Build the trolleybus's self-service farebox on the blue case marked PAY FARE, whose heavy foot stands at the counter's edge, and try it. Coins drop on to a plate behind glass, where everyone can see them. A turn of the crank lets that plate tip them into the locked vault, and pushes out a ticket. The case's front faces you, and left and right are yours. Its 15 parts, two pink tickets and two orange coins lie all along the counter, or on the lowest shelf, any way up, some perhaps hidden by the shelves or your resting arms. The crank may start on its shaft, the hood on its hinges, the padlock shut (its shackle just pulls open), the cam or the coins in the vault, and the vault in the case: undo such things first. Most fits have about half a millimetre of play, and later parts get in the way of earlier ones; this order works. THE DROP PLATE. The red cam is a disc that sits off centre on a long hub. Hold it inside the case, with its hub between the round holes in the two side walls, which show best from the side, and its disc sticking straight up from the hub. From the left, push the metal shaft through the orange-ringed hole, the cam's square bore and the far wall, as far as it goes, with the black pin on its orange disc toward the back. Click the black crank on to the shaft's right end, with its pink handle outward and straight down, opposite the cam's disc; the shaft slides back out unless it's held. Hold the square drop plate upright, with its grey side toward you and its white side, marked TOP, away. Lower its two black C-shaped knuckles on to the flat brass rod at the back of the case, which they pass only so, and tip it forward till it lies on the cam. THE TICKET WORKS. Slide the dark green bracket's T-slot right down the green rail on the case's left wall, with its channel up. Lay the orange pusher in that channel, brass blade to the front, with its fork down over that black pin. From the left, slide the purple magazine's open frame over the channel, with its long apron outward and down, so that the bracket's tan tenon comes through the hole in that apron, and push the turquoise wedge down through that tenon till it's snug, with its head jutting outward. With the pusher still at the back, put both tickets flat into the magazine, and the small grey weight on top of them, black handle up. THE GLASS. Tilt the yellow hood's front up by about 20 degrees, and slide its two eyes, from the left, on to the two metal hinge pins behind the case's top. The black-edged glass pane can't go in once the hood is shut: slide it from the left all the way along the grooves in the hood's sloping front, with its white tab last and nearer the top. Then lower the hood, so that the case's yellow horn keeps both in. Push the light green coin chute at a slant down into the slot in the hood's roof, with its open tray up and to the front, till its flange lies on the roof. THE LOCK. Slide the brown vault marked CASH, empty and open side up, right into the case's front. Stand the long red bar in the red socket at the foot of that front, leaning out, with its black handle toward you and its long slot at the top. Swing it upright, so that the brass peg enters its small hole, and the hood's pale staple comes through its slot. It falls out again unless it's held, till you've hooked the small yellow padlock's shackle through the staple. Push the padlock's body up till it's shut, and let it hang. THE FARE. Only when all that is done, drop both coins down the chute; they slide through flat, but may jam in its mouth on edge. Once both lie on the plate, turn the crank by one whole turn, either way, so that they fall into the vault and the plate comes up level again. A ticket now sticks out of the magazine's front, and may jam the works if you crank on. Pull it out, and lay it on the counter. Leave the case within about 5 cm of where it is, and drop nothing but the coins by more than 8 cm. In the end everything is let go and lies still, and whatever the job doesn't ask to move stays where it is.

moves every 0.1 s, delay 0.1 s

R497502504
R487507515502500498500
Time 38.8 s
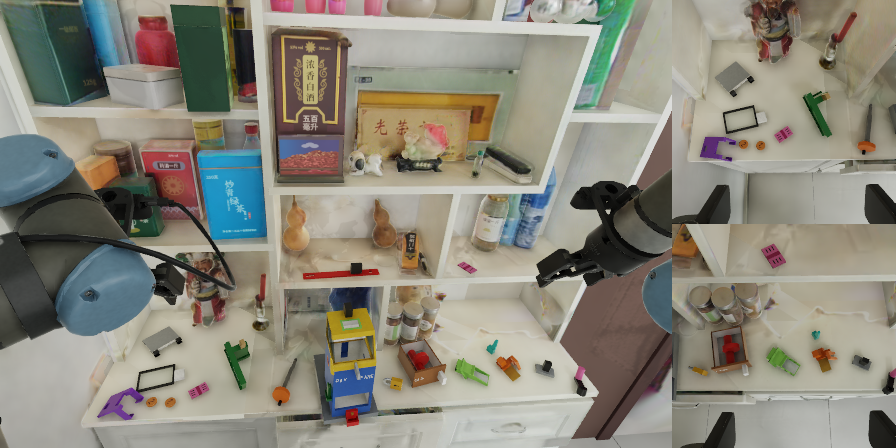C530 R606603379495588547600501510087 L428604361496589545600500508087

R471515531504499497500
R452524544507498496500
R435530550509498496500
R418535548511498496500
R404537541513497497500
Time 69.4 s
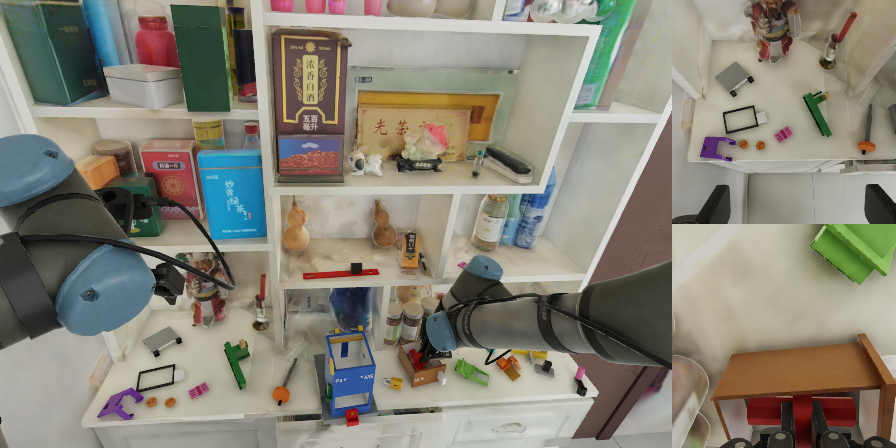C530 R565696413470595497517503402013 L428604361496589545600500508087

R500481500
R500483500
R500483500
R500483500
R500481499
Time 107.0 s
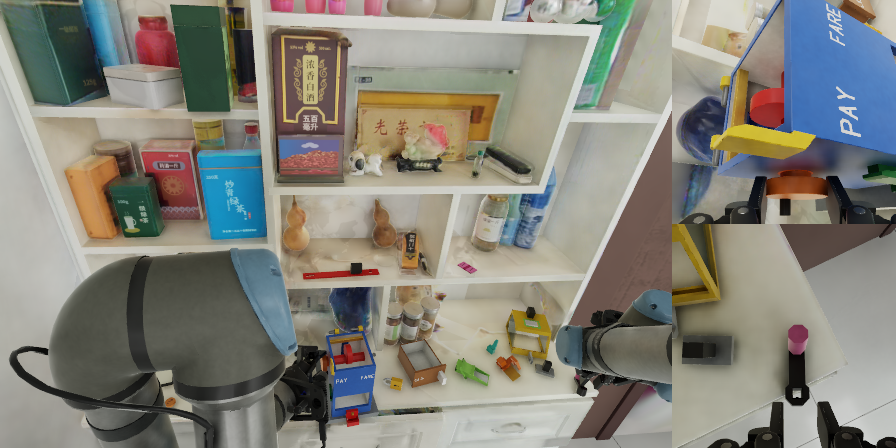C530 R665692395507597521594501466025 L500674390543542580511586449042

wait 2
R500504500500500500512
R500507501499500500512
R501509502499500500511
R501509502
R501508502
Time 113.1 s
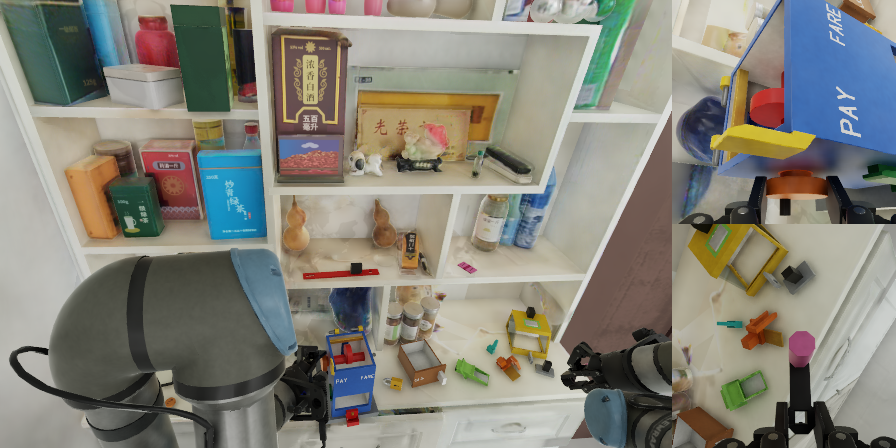C530 R632666377484585551550552430020 L500674390543542580511586449042

R495499504500500502490
R482500512498500507490
R462500524496499514490
R442501534493499521490
R424501540489499526490
R409503541485499530490
R398504538480498532490
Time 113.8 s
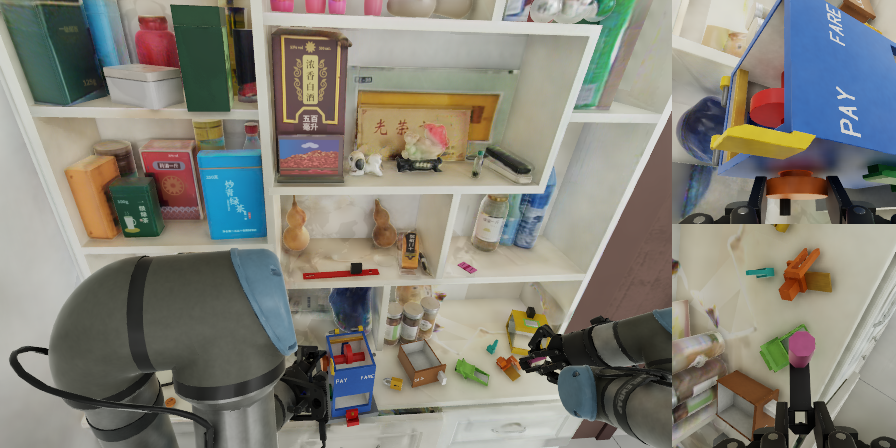C530 R609667389460582541535555424020 L500674390543542580511586449042

R392506531476498532490
R391506524472497530490
R394508515470497527490
R402509507469496524490
R414509500470496519490
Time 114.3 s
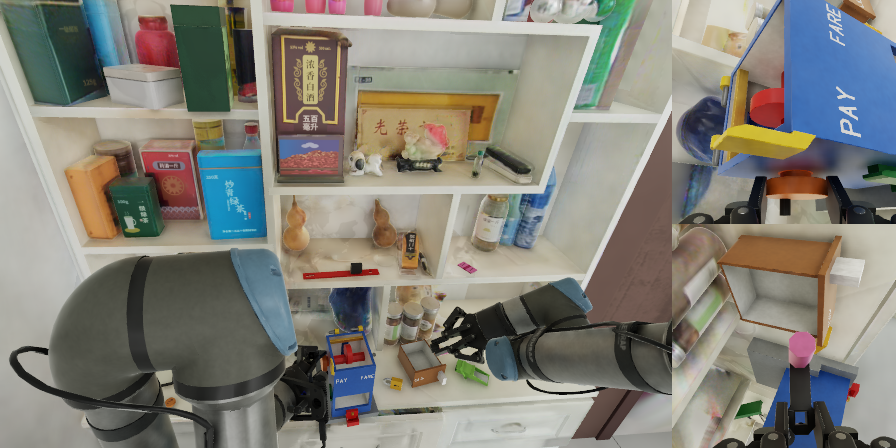C530 R561670399424565507517531406020 L500674390543542580511586449042

R429508497474495515490
R447506496479496510490
R467505496487497507490
R486502498494499503490
R496500500
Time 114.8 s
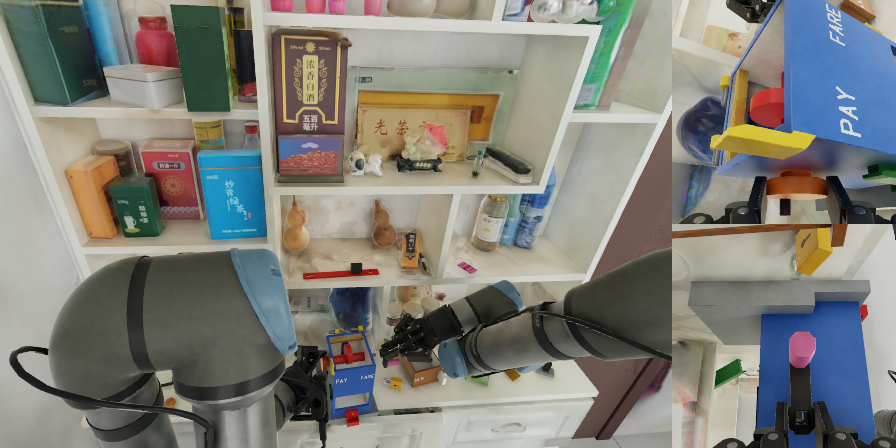C530 R535673397414548483519501402020 L500674390543542580511586449042

hold
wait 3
R499500500
R498500499500501499490
R497500499
R497501499
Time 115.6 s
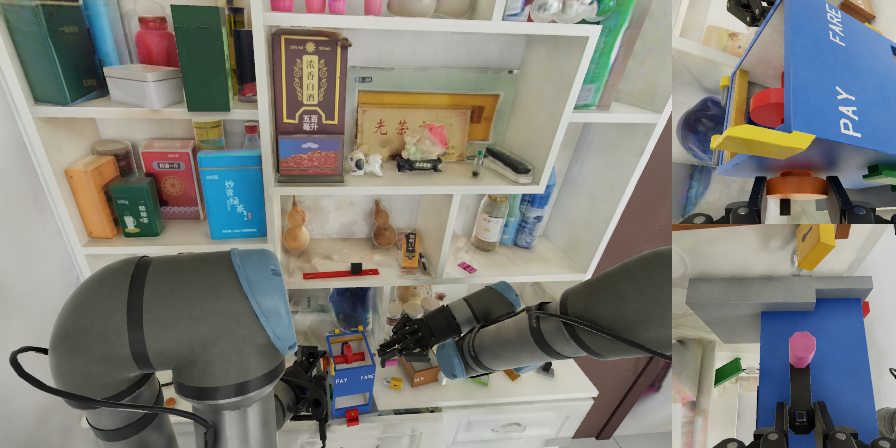C530 R534673398414548484519500402020 L500674390543542580511586449042

R497500499
R497500499
R498501499
R498501499
R498502499
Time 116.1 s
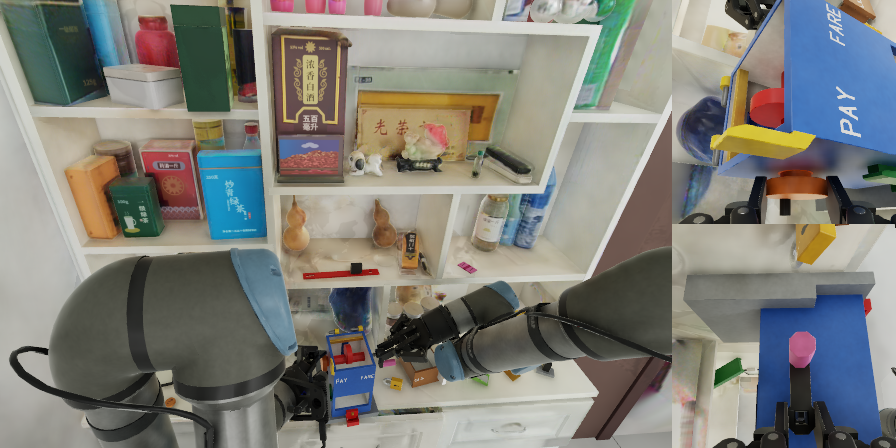C530 R533673397414548484519501402020 L500674390543542580511586449042

R497502499
R497502499
R497501499
R498501499
hold
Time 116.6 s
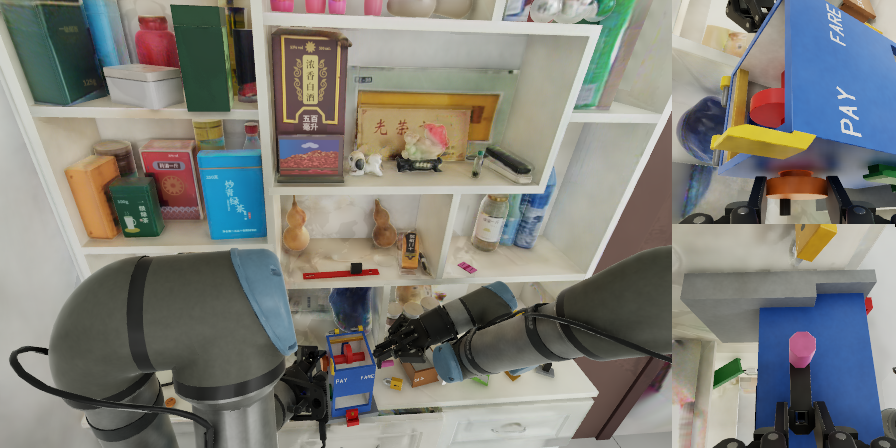C530 R532673397414548484518500402020 L500674390543542580511586449042

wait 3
R498500499
R496500499
R495500499
R495500499
R496500499
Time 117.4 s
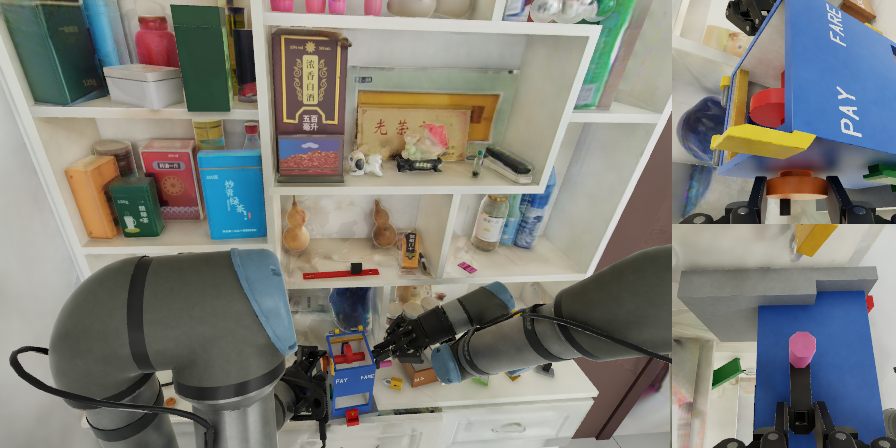C530 R531673397414548484519500402020 L500674390543542580511586449042

R496500499
R497500499
R497501499
R498501499
R497500499
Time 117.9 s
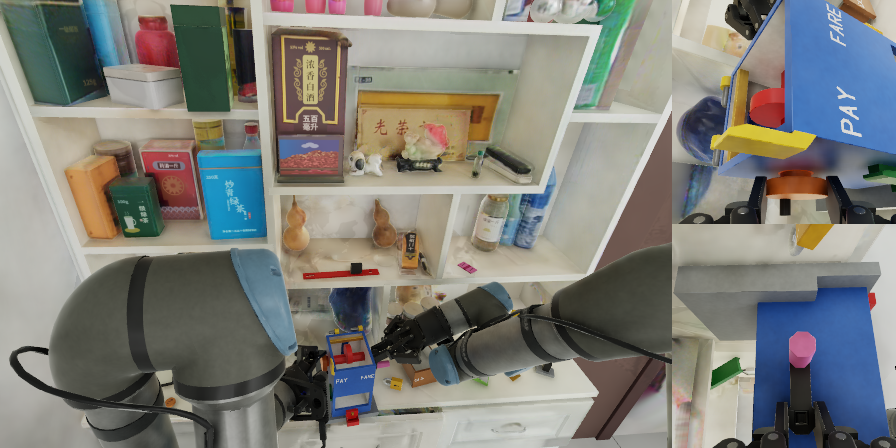C530 R529673396414548484519500402020 L500674390543542580511586449042

R497500499
R497500499
R497501499
R497501499
R497501499
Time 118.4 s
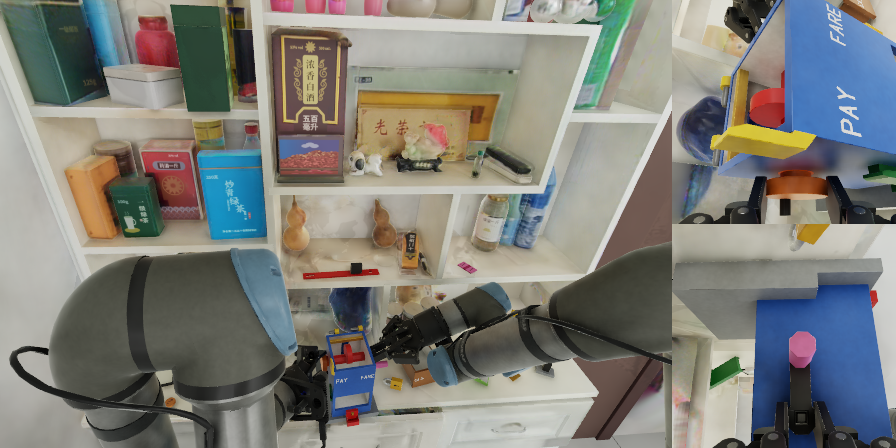C530 R528673396414548484519500402020 L500674390543542580511586449042

R498501499
R498501500
hold
hold
hold
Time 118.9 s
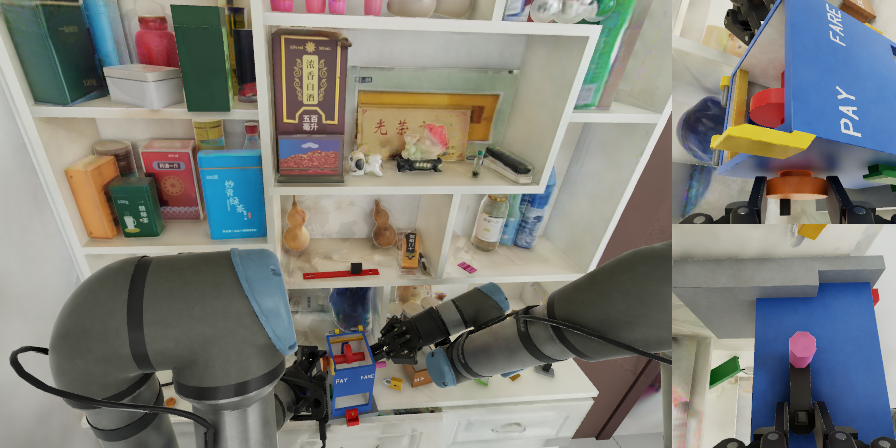C530 R527673396414548484518500402020 L500674390543542580511586449042

hold
R500500500501499500514
R500500500501499500514
R500500500500499500514
R500500500500500500507
hold
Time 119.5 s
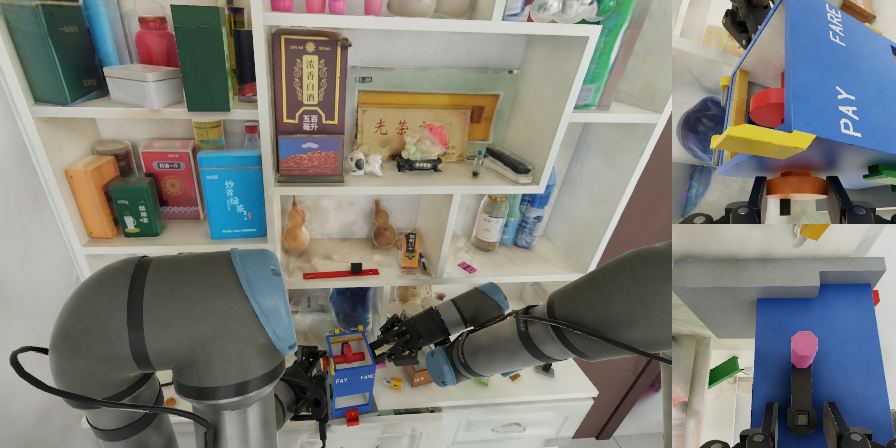C530 R527674396414548483519501402034 L500674390543542580511586449042

hold
hold
hold
hold
hold
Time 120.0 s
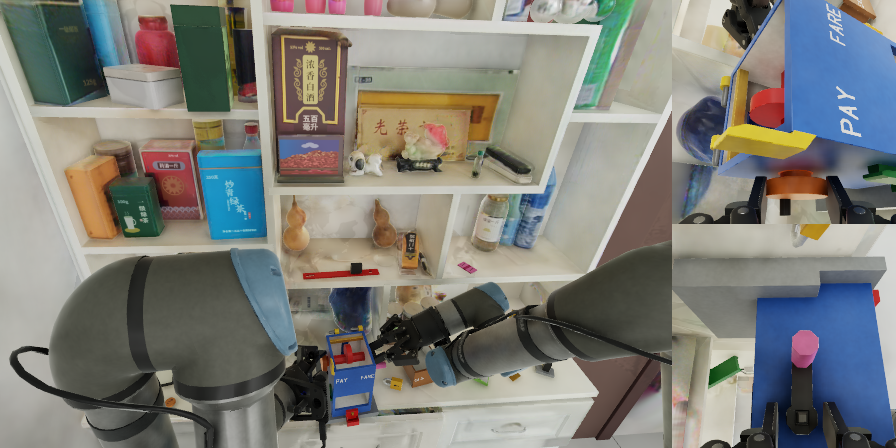C530 R527674396414548484519501402033 L500674390543542580511586449042

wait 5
L501500500501501500514
L501499500501501500514
L501499500500501500514
L499499500500500500508
hold
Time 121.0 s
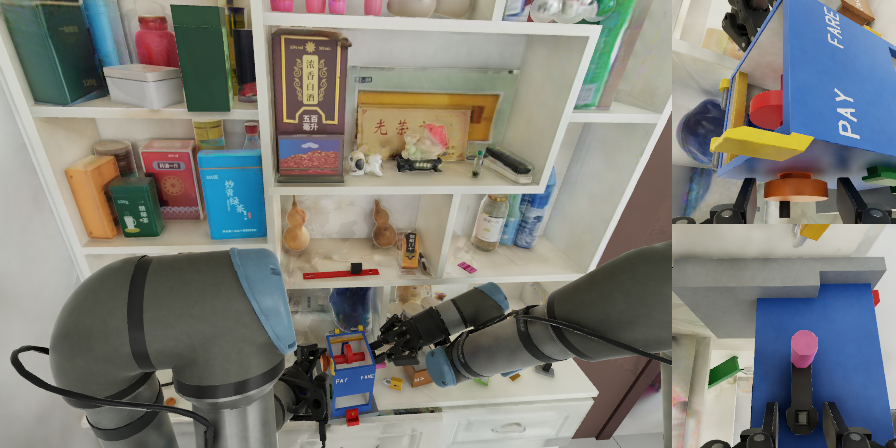C530 R527674396414548484519501402033 L501674390544542580510586449056

hold
hold
hold
hold
hold
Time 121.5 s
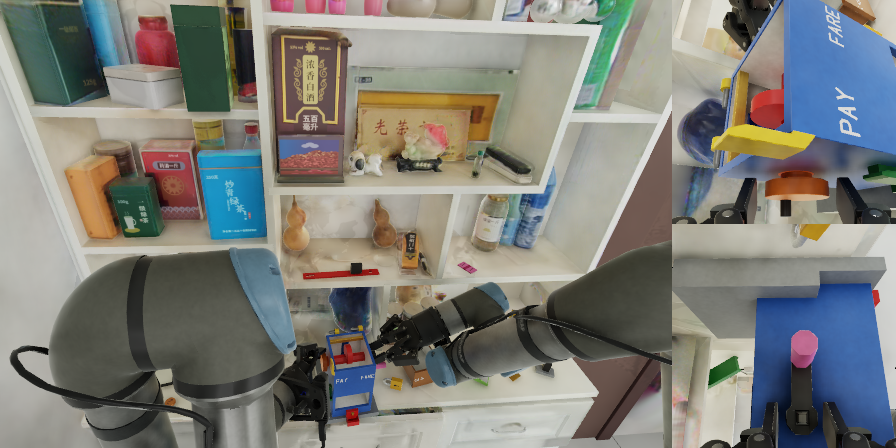C530 R527674396414548484519501402033 L500674390544541580510586450056

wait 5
R509499501508500498500
R530496503527500495500
R551492505544500491500
R549491505541500491500
R527494503522500494500
R507498501506500498500
